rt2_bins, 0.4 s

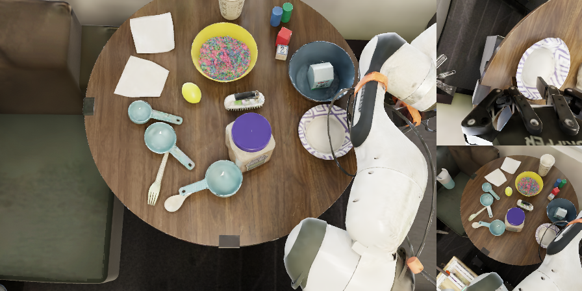R 603 -217 78, -14 29 -95, -41 85 32, 40. Camera 147 117 1219, 30 1 -95, 4 -100 0

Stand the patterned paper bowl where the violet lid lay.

0 128 128 128 128 128 129 141
